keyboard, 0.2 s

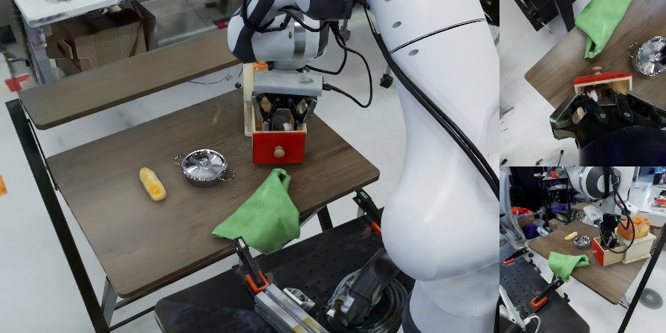R 70 879 1074, 0 99 -13, -100 1 9, 49. Camera 954, 0 68 74, 100 0 0

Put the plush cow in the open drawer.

> r1 x40
